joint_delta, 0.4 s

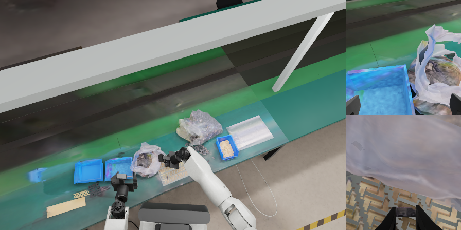R joints -23 -19 46 80 21 -22 66, 519 59 23, -6 55 -83, 99 12 1, 20. L joints -37 5 4 -129 6 24 -1, 406 264 173, 92 3 -38, 2 -100 -1, 89. Camera 78 9 1430, 49 2 -87, 6 -100 1

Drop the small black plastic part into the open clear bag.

R503501501500501501497515 L502500500500501500501499
